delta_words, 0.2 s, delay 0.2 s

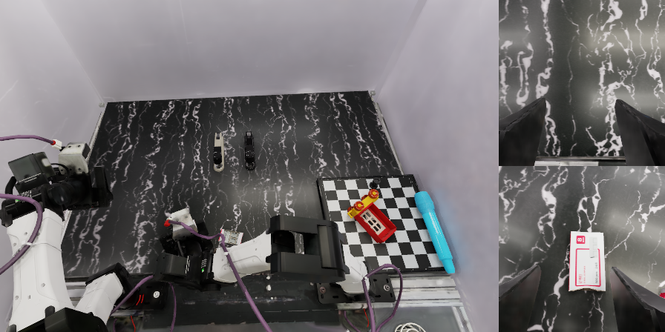R -198 783 278, -37 40 84, 92 2 39, 64. L -418 655 342, -3 75 66, 100 0 5, 66. Camera 835, -2 84 55, 100 2 0

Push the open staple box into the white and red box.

R right 8 down 25 away 6 tipaway 1 ccw 1 tipright 2 open 1 L right 0 open 1
